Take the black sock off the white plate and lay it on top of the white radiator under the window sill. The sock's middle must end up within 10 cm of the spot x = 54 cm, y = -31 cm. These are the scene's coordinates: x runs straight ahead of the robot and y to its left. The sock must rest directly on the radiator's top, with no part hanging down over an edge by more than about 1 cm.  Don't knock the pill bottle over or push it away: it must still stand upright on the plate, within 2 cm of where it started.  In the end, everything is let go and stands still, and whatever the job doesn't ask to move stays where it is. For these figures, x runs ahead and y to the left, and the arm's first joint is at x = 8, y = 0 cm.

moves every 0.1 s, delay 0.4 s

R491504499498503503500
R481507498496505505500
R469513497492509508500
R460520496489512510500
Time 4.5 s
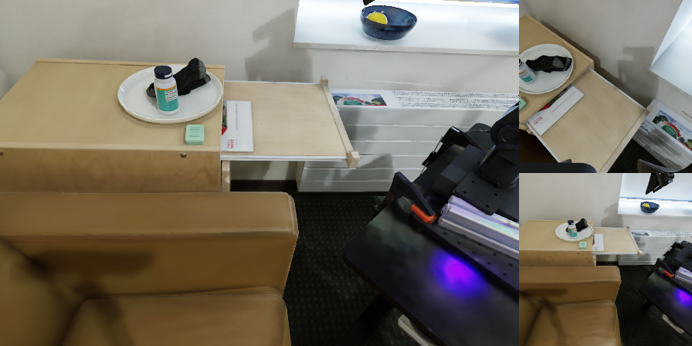C546 R560550416448566555573500568075

R464521498489512509500
R464520499489514511500
R463519500489516512500
R466519499490514510500
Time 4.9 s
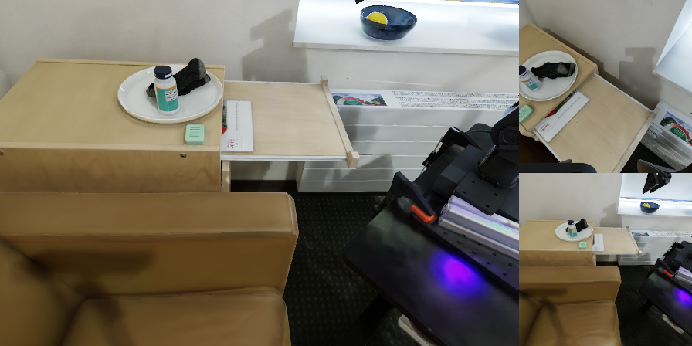C546 R554551415447565555575506566075

R463522498489514510500
R462523499489515511500
R465520500490514510500
R463520500490515511500
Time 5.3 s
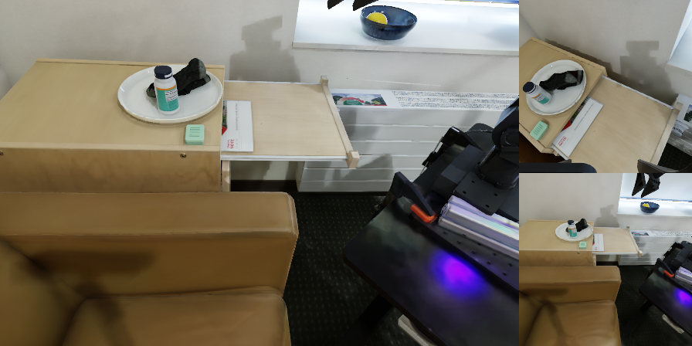C546 R542555414446564554580520556075

R461519500489515512500
R464515501491514512500
R461514501490514512500
R459514502490515513500
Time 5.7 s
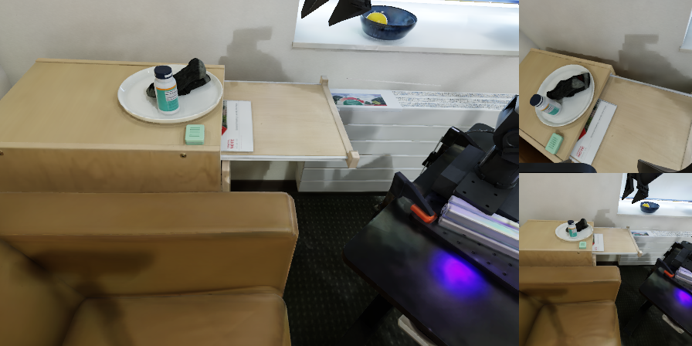C546 R531561413447565554584533544075

R462512503491514512500
R461516502490514512500
R461519502490514512500
R464517503491513512500
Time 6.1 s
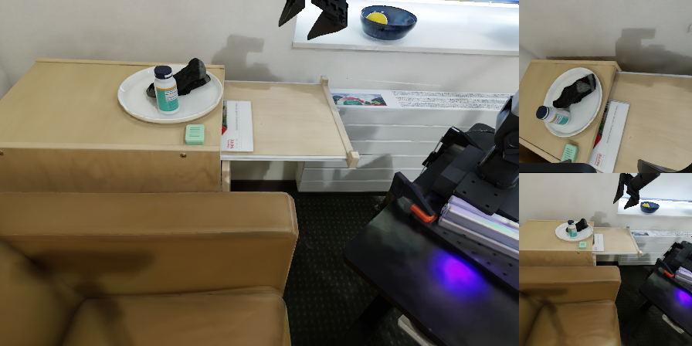C546 R521567413447565554585544529075

R463519502490513512500
R461519503489514512500
R463516504491513512500
R462519504490514512500
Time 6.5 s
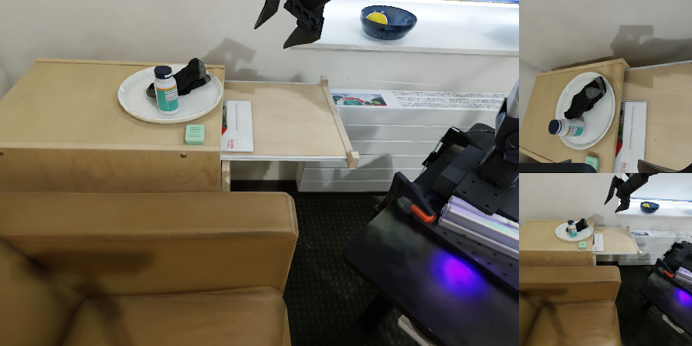C546 R509571413447564555582555515075

R462522503489514512500
R465520504490513511500
R465523505490513511500
R465525506489514511500
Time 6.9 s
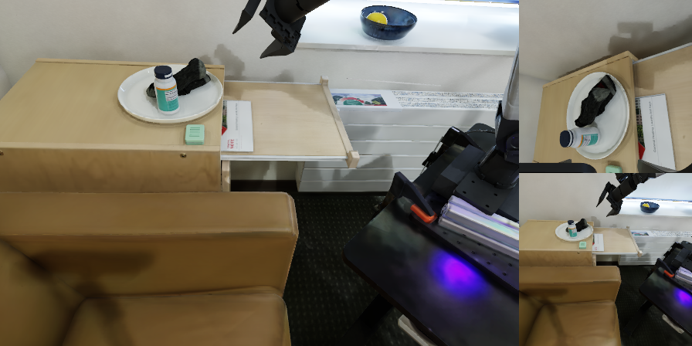C546 R498576415446563556576565500075

R468523506491513510500
R467526507490513511500
R467528508489514511500
R469526509490513510500
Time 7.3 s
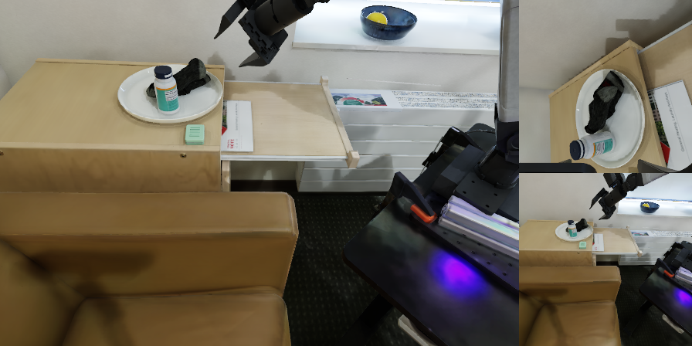C546 R487581416446563556568572485075

R473527510490512509500
R478527509491511508500
R479525508491510507500
R483525507492509506500
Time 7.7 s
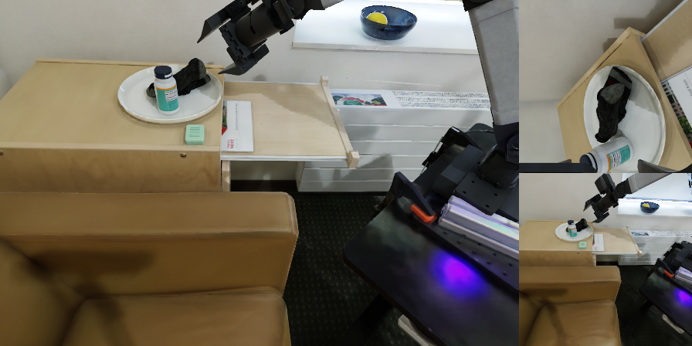C546 R476587420446561558557577471075

R488522504494507504500
R493522504496505501500
R494521504497503500500
R494521504498502499500
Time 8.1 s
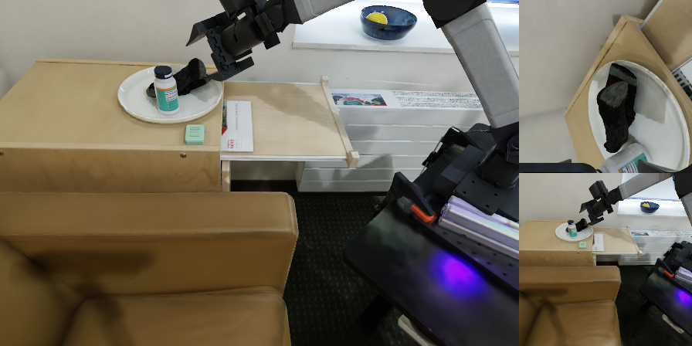C546 R468591424446561558546579460075

R495522503498502498500
R496523503498501497500
R497524504498501497500
R499526503498501496500
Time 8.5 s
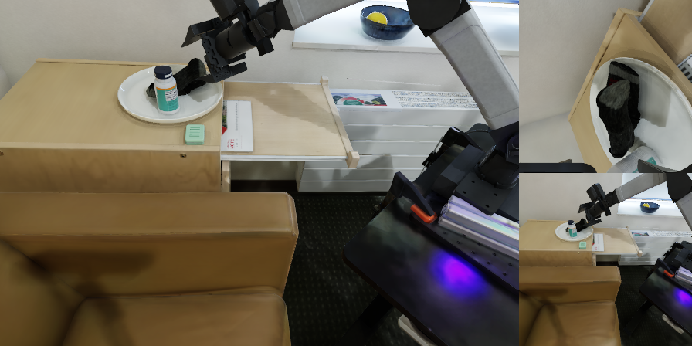C546 R465593425445560559540580456075

R501526501497501495500
R503525499497501495500
R504523499497501495500
R505522499497501495500
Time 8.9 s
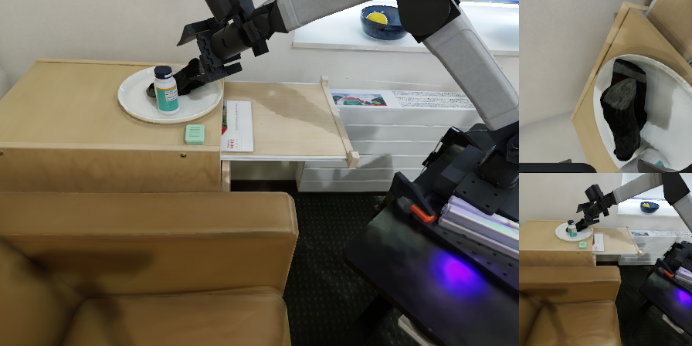C546 R462593427444558559539581456075

R505523499497501495500
R505523499497501495500
R505522498498501495500
R504516499498500496500
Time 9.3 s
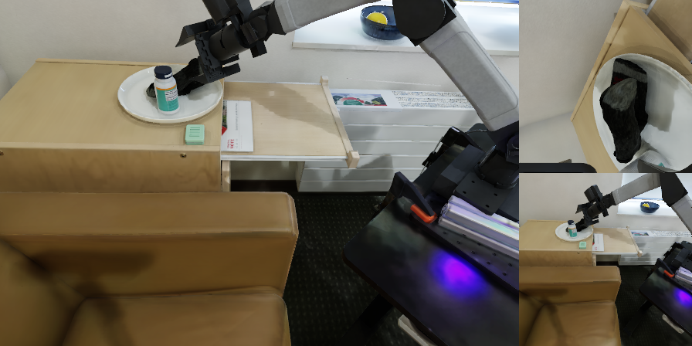C546 R461594427444558559539581456075

R503507500
hold
R499495501
R499495501
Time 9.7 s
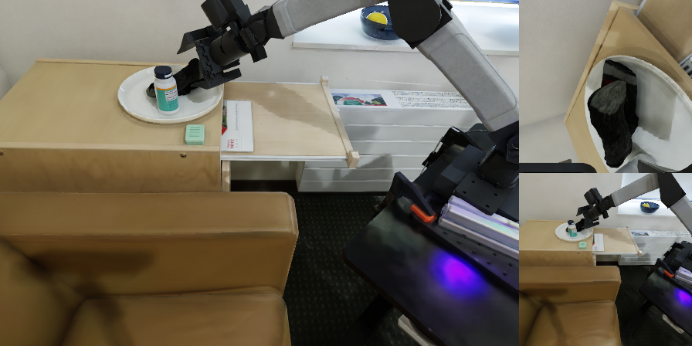C546 R462599427447562558542579454075

R499495501
R499495501
R499496501
R499496501
R499496501
R499496501
R499496500
R494500506
R489505511
R484512517
R487526516
R495536509498499494500
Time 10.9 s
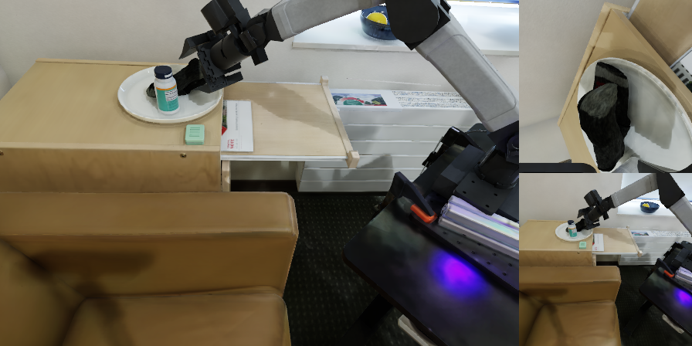C546 R463601427448563558543578454075

R499540505497499492500
R499536502497499492500
R498530503498498494500
R502528501498498494495
